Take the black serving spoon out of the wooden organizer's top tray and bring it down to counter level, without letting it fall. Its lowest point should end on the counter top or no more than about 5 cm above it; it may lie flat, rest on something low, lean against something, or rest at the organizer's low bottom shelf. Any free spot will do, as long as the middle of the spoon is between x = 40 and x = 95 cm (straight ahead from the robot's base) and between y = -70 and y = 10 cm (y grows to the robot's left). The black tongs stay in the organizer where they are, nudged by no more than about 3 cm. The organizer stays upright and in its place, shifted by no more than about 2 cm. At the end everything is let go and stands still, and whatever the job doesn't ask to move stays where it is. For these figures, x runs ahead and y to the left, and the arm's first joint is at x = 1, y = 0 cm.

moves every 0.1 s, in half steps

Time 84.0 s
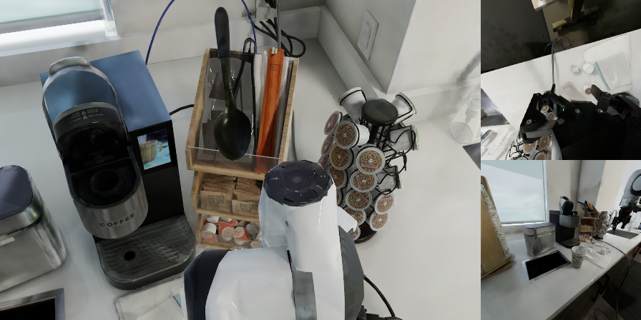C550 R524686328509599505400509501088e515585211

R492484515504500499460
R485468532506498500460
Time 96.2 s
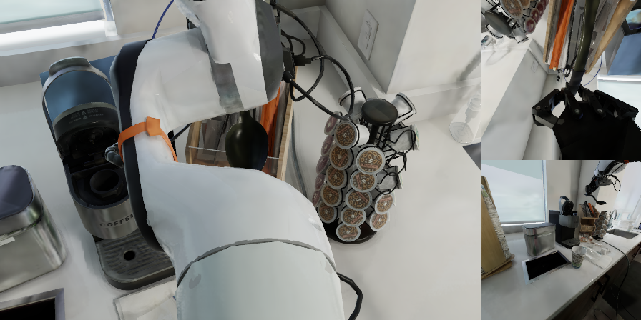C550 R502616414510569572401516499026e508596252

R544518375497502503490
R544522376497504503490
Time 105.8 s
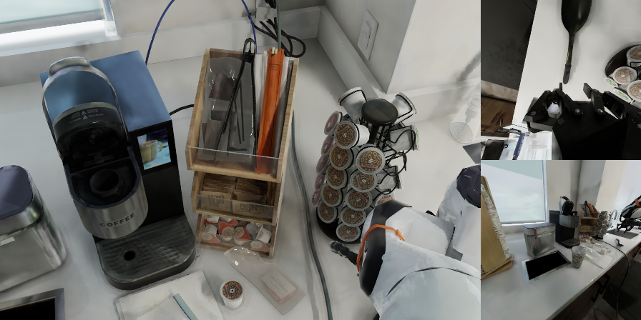C550 R602707364525594524432499574057e528601257

R499494490
R500494494
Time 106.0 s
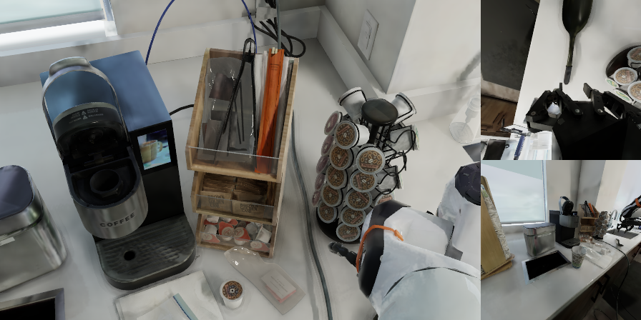C550 R602706364526594523433500574057e528601257

R501496497
hold
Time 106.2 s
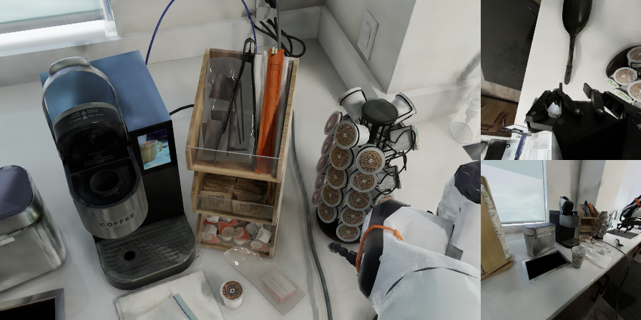C550 R602706363526594522433500575057e527601256

hold
hold
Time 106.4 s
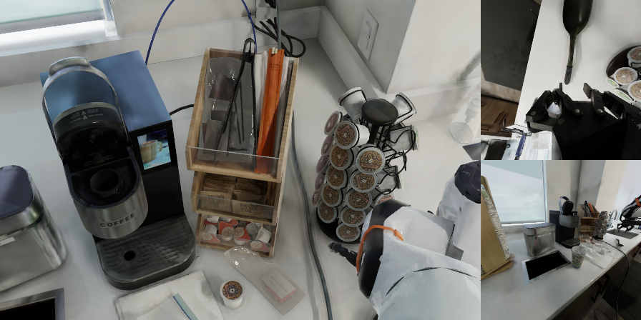C550 R602706363526594522434501575057e527601256

hold
hold
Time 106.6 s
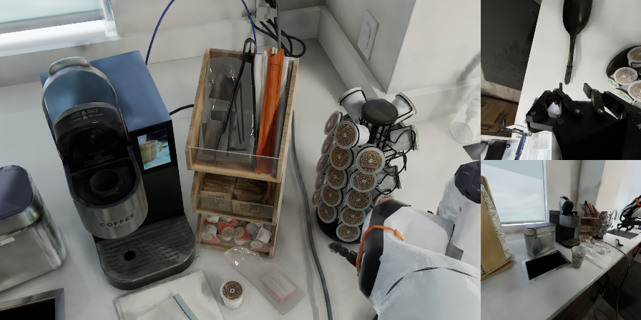C550 R602706363526594522434501575057e527601256

hold
hold
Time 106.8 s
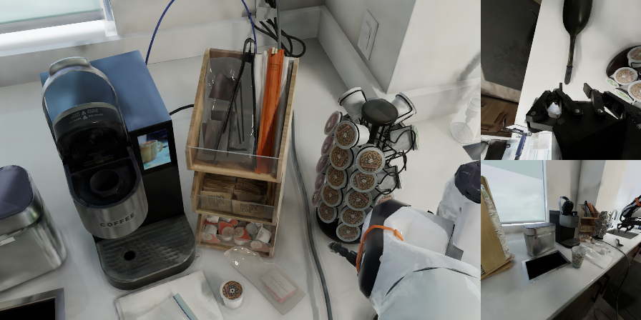C550 R602706363526594522434501575057e527601256

hold
hold
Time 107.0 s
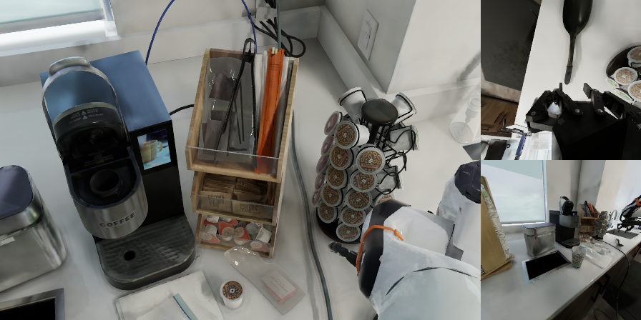C550 R602706363526594522434501575057e527601256

hold
hold
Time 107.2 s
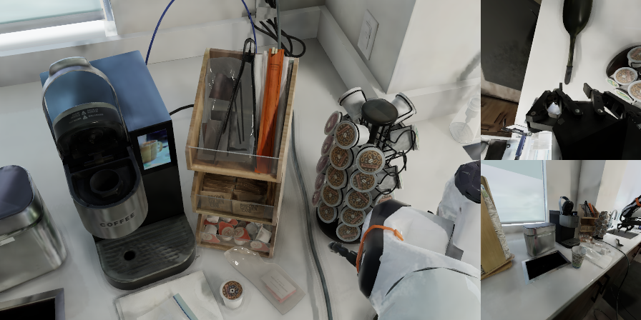C550 R602706363526594522434501575057e527601256

hold
hold
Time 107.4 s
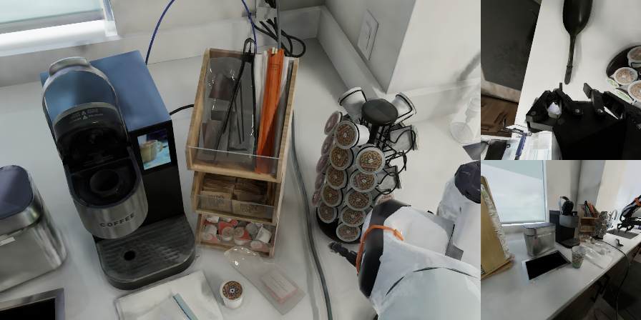C550 R602706363526594522434501575057e527601256

done
